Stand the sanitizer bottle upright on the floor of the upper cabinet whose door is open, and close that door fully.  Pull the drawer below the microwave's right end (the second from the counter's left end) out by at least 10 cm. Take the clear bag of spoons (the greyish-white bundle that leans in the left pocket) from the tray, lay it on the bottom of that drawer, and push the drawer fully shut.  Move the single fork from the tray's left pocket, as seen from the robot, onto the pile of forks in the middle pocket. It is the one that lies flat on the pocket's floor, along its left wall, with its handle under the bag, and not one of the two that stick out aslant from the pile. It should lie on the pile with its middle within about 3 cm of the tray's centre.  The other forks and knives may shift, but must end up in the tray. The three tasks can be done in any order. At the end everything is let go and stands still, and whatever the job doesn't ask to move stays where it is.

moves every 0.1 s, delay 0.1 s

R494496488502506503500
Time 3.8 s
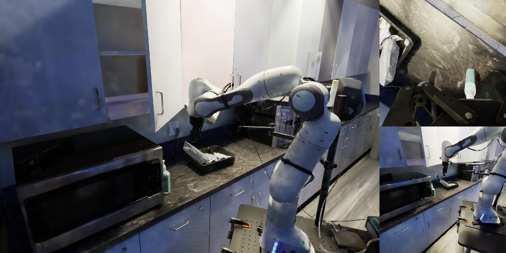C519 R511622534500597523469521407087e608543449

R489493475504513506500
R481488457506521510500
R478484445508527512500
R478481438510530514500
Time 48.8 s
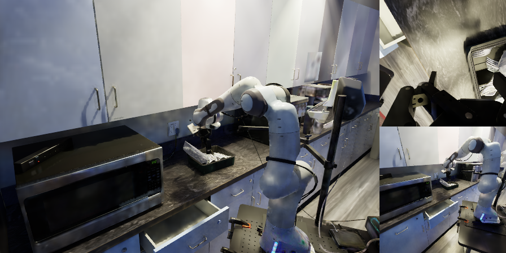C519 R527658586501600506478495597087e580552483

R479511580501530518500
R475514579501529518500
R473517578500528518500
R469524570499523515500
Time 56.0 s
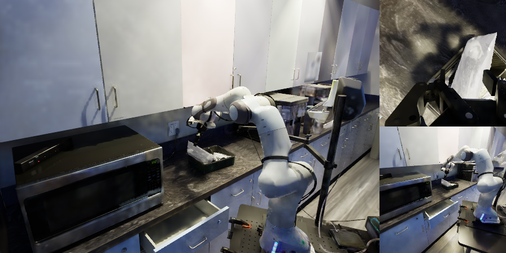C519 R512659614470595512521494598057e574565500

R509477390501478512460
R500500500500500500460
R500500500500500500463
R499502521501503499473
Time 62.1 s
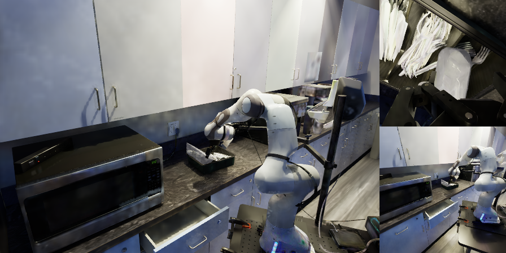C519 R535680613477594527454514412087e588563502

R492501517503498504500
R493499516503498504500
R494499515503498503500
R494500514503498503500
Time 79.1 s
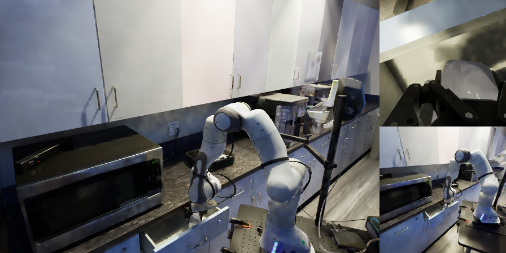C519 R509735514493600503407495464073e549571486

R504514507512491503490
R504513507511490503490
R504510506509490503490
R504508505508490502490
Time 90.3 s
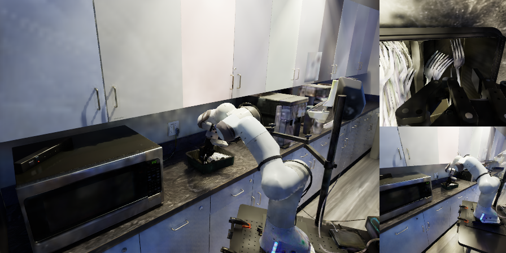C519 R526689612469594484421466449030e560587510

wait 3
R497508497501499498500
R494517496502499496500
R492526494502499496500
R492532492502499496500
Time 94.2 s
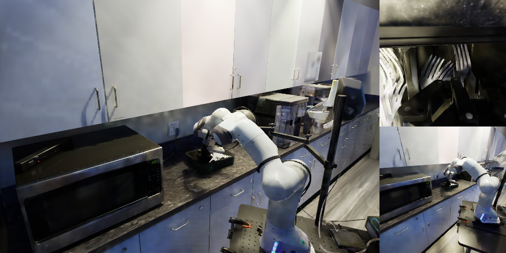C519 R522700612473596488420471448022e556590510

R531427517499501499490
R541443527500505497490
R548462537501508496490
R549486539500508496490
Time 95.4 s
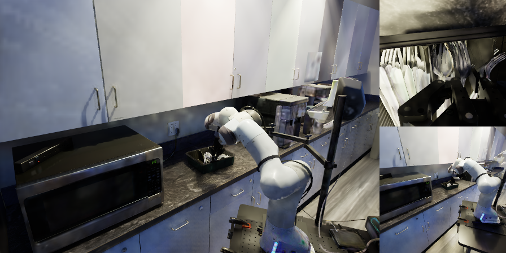C519 R546693625478597491414477455022e564593516

R499491513501502501517
R500491513501502501517
R499492512501502501510
R500493511
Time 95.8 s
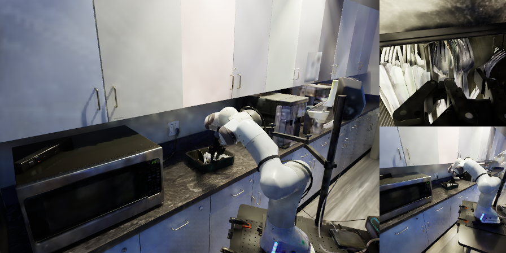C519 R546693626478597491414477455039e564594517

R499494507e509502505
R499496504
R499498500
R500499498
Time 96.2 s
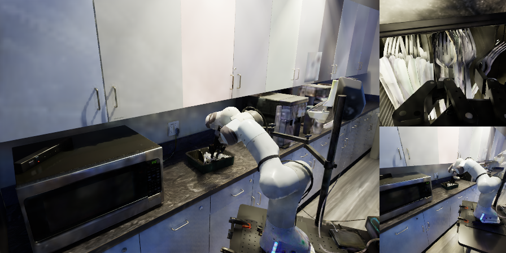C519 R546691629477597493413476456039e567594518

R500500497
R500500497
R501500497
R501499498
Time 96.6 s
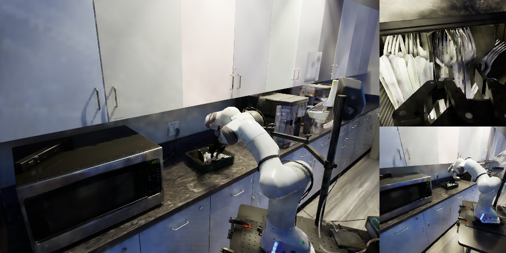C519 R546691629477597492413476456039e567594518

R501499498
R500499498
R500499498
R500499498
R503485499
R507472500
R508455499500499500500
R509442498500498499500
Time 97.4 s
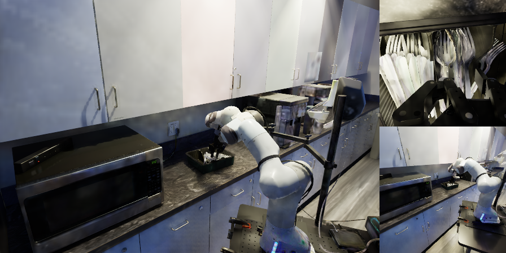C519 R546690629478597492413477456039e567594518

R499437488503495496517
R489437477505492493517
R476448464506490490540
R467459453507488488536
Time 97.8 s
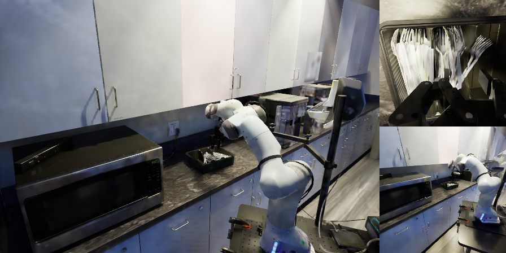C519 R546671628483598495415483450055e567585513

R469471454507489489528
R474479458507490491519
R486486468506493494510
R495490477504495496500
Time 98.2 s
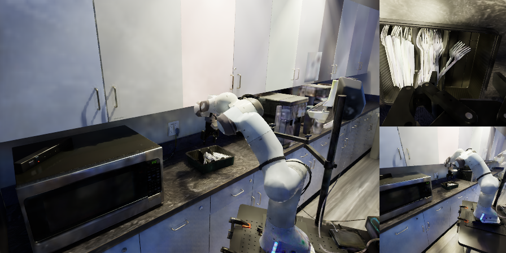C519 R535661618494600499420495440086e560575502

R502494486503498498500
R505497493e506487490
R506498497e506490494
R504498499
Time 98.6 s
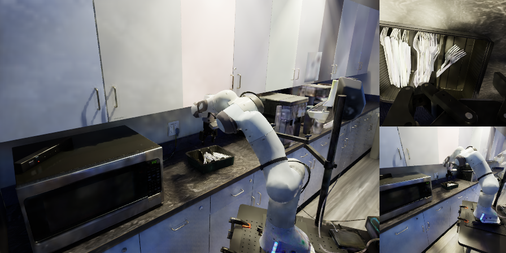C519 R533659612499600501423500437087e558571496

R500498499
R499498499
R499498499
R499499499
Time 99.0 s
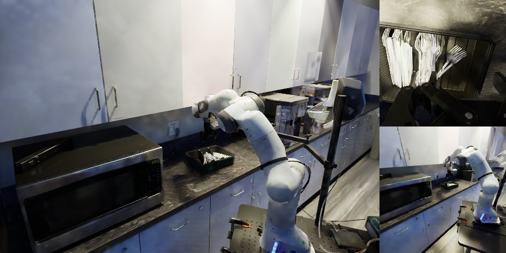C519 R534659612499600502422501437087e559570495

R500499499
hold
hold
hold
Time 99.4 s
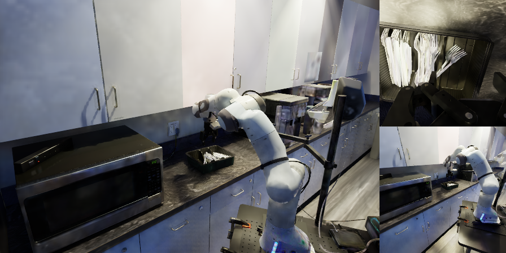C519 R534659612498600503422500437087e560569495

hold
hold
hold
hold
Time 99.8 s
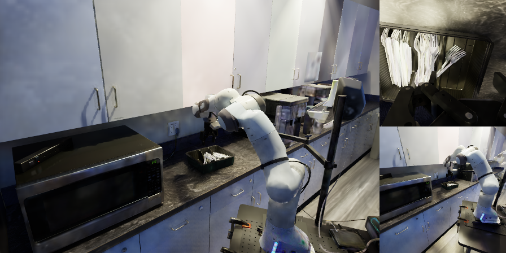C519 R534659612498600502422500437087e560569495

hold
hold
hold
hold
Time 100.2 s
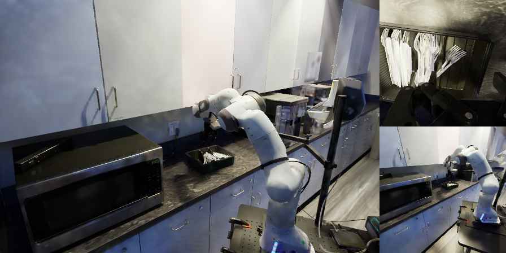C519 R534659612498600502422500437087e560569495

hold
hold
hold
hold
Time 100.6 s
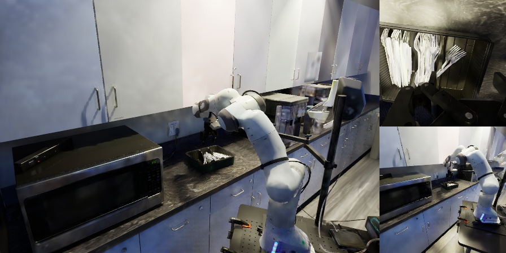C519 R534659612498600502422500437087e560569495

done
